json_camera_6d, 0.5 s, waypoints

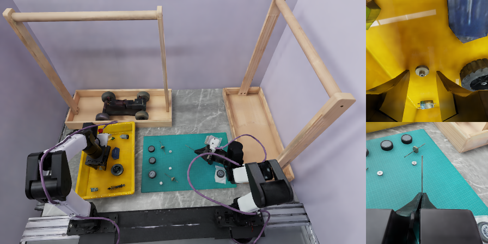R 66 139 978, -89 -28 37, 42 -80 42, 1. L -397 214 1004, 2 49 87, 99 9 -8, 41. Camera 972, 1 -57 -82
{"right": {"position": [0.066, 0.139, 0.978], "rotation": [-0.180, -0.527, -0.831, 0.423, -0.804, 0.418], "gripper": 0.001}, "left": {"position": [-0.397, 0.214, 1.004], "rotation": [0.116, -0.868, 0.482, 0.993, 0.090, -0.076], "gripper": 0.041}}

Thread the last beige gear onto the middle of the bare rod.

{"right": {"position": [0.067, 0.139, 0.978], "rotation": [-0.180, -0.527, -0.831, 0.424, -0.803, 0.418], "gripper": 0.000}, "left": {"position": [-0.398, 0.217, 1.010], "rotation": [0.115, -0.869, 0.481, 0.993, 0.090, -0.076], "gripper": 0.041}}
